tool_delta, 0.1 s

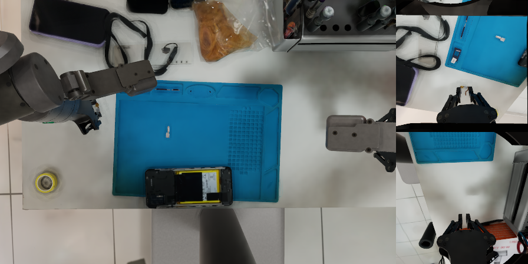R 275 511 -14, -5 100 1, 4 -1 100, 10. L -194 576 39, -1 100 0, 35 0 -94, 20. Camera 618, -1 100 -1, 100 1 0

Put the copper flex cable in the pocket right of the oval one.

R500500500500500500501 L536517492500501504496
